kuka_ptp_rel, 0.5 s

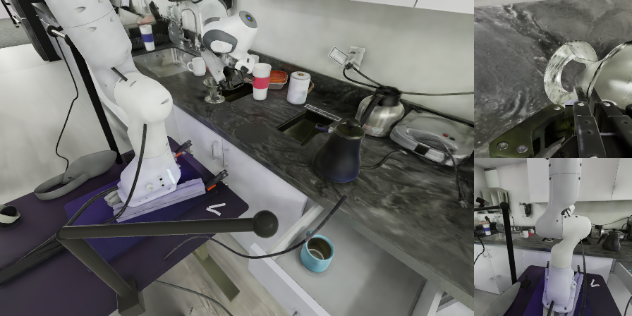R joints 7 -13 -1 -152 47 134 -22, 401 142 112, 2 53 -85, 14 84 52, 8. Camera -181 -624 549, 50 56 -67, 74 -67 0

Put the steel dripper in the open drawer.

PTP_REL {A1 -5.22, A2 -2.15, A3 -4.70, A4 -1.96, A5 -3.05, A6 -2.12, A7 -0.49}
GRIP(0.2)
